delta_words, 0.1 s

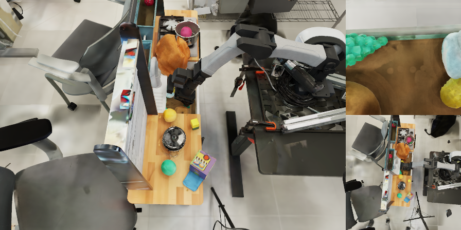R 73 983 565, -34 94 -5, 7 8 99, 26. Camera 1033, 0 89 45, 100 0 0

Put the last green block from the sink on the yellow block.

R left 31 up 50 away 2 tipaway 1 tipleft 5 close 11
